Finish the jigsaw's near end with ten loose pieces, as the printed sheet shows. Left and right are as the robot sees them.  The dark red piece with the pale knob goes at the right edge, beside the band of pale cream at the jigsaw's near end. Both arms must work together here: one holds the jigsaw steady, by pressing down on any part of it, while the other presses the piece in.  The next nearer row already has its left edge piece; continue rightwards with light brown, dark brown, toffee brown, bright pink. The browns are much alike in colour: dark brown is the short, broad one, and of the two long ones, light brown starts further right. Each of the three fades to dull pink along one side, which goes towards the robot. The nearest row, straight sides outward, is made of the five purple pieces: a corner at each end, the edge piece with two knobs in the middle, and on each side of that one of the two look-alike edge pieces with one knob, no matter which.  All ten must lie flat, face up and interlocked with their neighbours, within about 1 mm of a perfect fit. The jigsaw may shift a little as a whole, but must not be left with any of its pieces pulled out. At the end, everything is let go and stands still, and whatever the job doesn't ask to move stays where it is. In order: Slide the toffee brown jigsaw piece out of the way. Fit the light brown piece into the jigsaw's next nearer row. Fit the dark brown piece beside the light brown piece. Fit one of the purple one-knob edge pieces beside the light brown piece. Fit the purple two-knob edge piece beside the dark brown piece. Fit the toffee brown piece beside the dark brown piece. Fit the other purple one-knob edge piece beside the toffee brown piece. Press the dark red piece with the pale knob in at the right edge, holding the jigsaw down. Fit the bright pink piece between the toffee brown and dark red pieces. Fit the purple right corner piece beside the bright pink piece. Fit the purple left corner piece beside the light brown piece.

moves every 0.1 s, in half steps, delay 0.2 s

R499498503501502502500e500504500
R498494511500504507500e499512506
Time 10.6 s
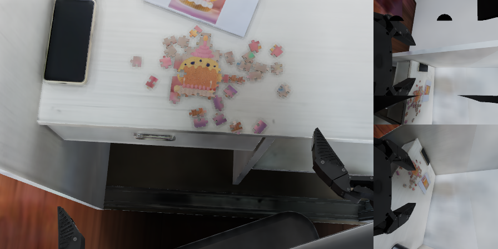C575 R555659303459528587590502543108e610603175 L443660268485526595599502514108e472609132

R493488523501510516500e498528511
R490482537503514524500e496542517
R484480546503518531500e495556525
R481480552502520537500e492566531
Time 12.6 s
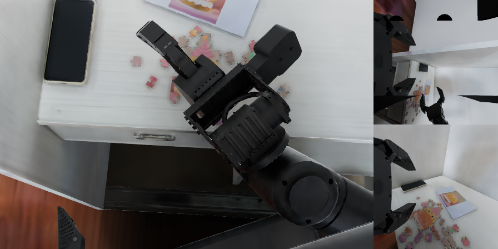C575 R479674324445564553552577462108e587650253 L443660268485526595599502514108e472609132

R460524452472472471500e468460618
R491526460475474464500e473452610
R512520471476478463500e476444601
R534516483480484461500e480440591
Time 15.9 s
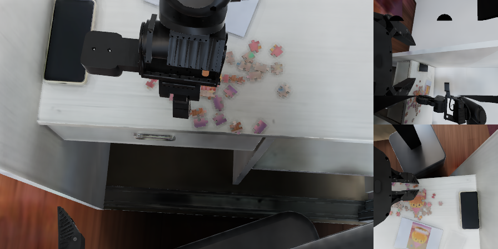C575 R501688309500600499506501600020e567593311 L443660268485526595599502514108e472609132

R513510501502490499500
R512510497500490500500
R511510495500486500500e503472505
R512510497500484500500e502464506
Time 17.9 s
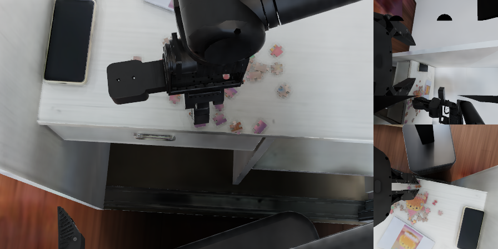C575 R505694309499600500484500599011e569586313 L443660268485526595599502514108e472609132

R501514502
R503510501e493496500
R503508501e493494500
R503506505
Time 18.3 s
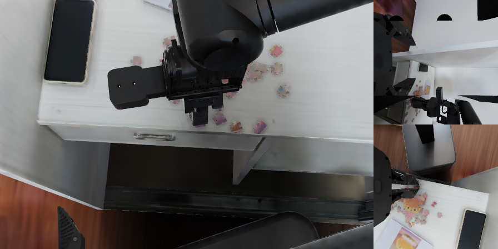C575 R505696309499600499484501599009e569586312 L443660268485526595599502514108e472609132

R502510503
R501512502
R503512501
R501508502
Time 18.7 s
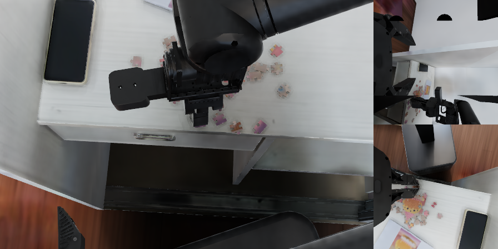C575 R505697309499600500484500599009e568586312 L443660268485526595599502514108e472609132

R501506502
R502506503
R504506502
R503506501
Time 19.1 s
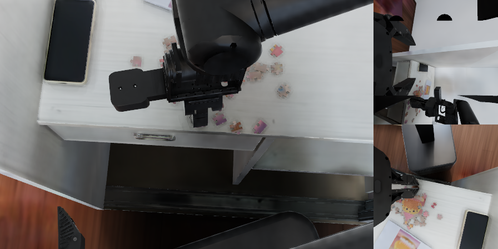C575 R505697309499600499484501599009e568587312 L443660268485526595599502514108e472609132

R501506502
R502506503
R504506502
R503506501
R501506502
R504506502
R504506502
R501506502
R503506501
R504506500
R504504500
R505504504
R506506510
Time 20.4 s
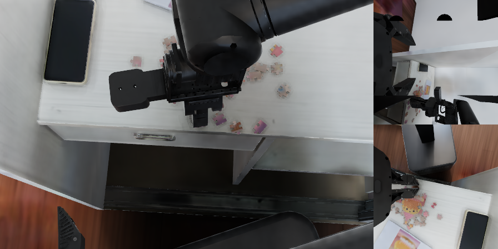C575 R505697309499600500484500599009e568587312 L443660268485526595599502514108e472609132

R506506513
R506504517
R505504523
R506506527
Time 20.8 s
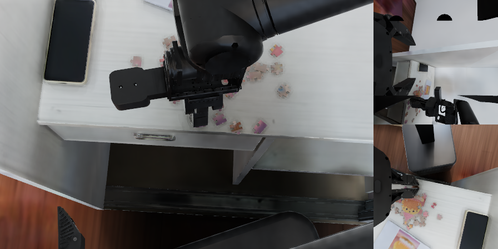C575 R505697309499600498483502599009e569586312 L443660268485526595599502514108e472609132

R508506521
R508504516
R505496516
R504488517
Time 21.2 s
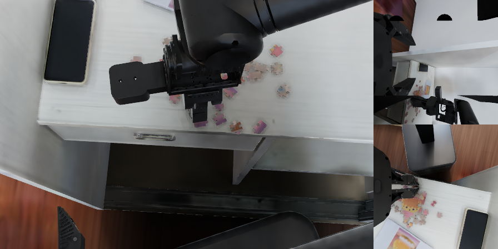C575 R505697311499600498483501599008e569585313 L443660268485526595599502514108e472609132

R503478508503502498513
R502470499502502499513
R499480498500500500510
R500492504
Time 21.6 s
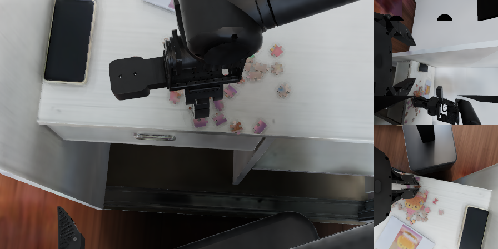C575 R505694312500600499484501599017e569584313 L443660268485526595599502514108e472609132

R502498503
R502498503
R500500504
R500500504
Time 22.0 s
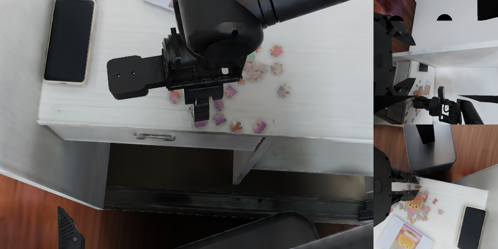C575 R505693312500600499484501599021e569583313 L443660268485526595599502514108e472609132

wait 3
R503510501500496500500
R502520499500492500500
R503524493
R502522492
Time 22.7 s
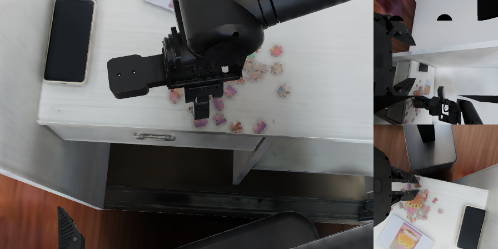C575 R505695313500600500482500598021e569584313 L443660268485526595599502514108e472609132

R501516494
R500514496
R500510496
R501508494
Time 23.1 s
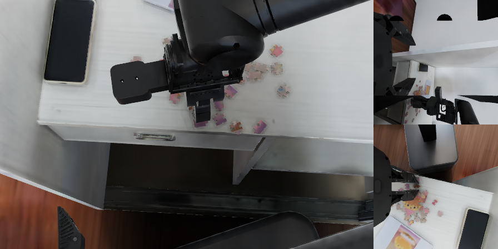C575 R505698312500600500481500598021e568585313 L443660268485526595599502514108e472609132

R500504496500500500489
R500504496500500500489
R501504494498500501492
R501504494
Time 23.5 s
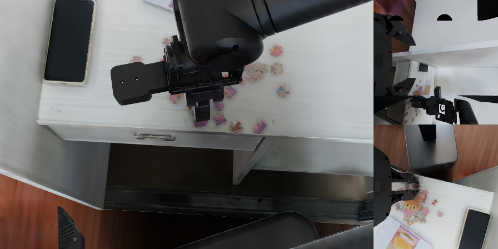C575 R505698313500600501481499598014e568586313 L443660268485526595599502514108e472609132

R501504494
R501504494
R501504494499500498507
R501504494
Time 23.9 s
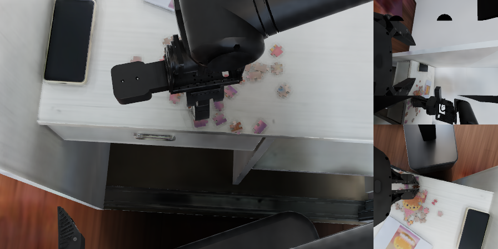C575 R505698313500600500481500598014e568585313 L443660268485526595599502514108e472609132

R501492494
R501478494
R491480494500512500500
R480486494501524502500
R475496483501526502500
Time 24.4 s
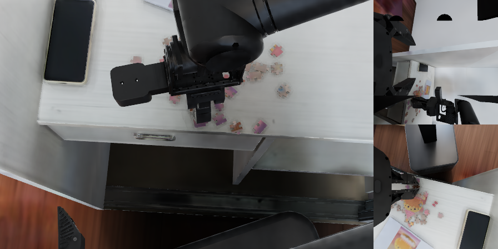C575 R505695311501600499487501599014e567586312 L443660268485526595599502514108e472609132

R474498481501522502500
R478500483500516500500
R481498489500516500500
R483498492500518500500
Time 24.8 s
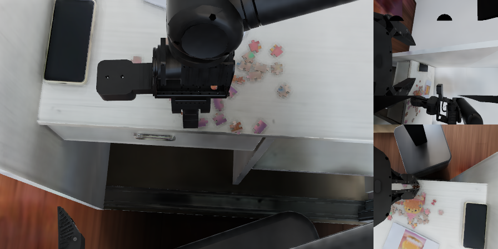C575 R501695307501600500503500600014e565589312 L443660268485526595599502514108e472609132

R485500495501518502500
R491506496501510502500
R497512499
R499512503
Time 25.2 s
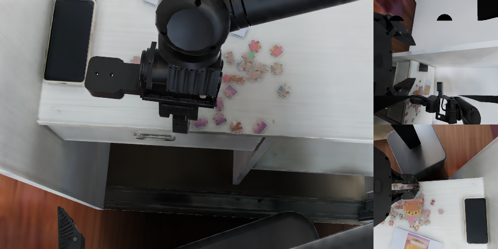C575 R499696306500600500512500599014e563590311 L443660268485526595599502514108e472609132

R500510500
R498506501
R498504501500500500514
R499502503500500500508
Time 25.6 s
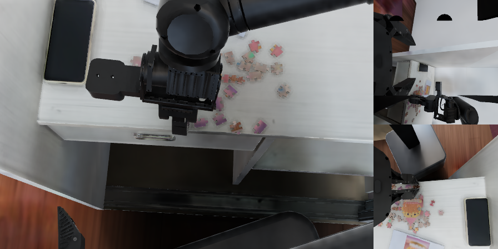C575 R499697306500600500512500599015e563591311 L443660268485526595599502514108e472609132

hold
hold
hold
hold
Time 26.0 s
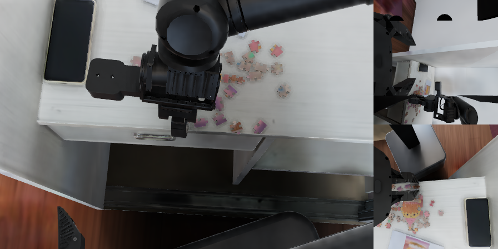C575 R499698306500600500512500599022e564591311 L443660268485526595599502514108e472609132

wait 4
R500490500
R500480500
R522476519
R544480539
R549484543501504502500
R548486538
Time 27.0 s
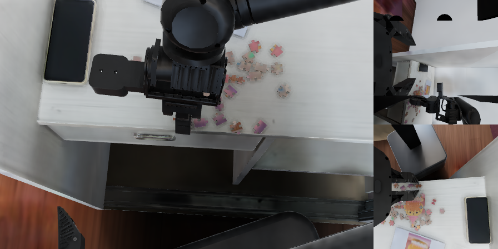C575 R503695310500600500512500599022e567589312 L443660268485526595599502514108e472609132

R552490540500504500500
R550492541
R537494531
R529496524
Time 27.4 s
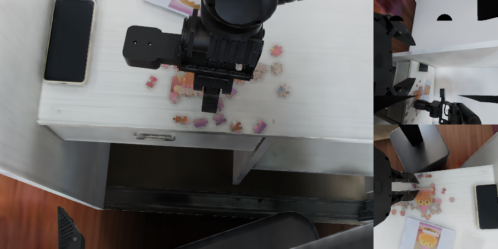C575 R513693318500600500514500599022e577587313 L443660268485526595599502514108e472609132

R526498519500502500500
R523498518
R519498514
R516498511
